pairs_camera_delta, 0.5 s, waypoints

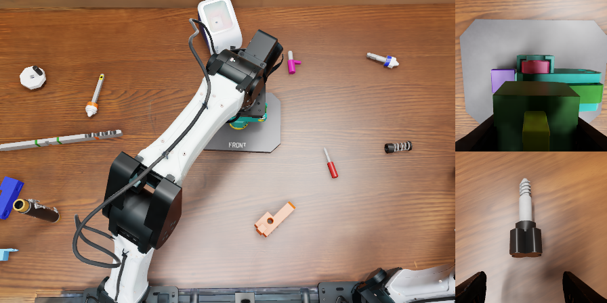R 583 11 874, 25 -27 93, 91 40 -13, 57. L 26 -100 843, 1 6 100, 100 4 -1, 46. Camera 896, 0 -31 -95

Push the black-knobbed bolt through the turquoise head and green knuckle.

R: position x=+1 y=-3 z=+6 rotation rx=+0.0 ry=-0.1 rz=-0.2 grip=+1 | L: position x=+0 y=+2 z=+5 rotation rx=-0.2 ry=-0.1 rz=-0.1 grip=-46
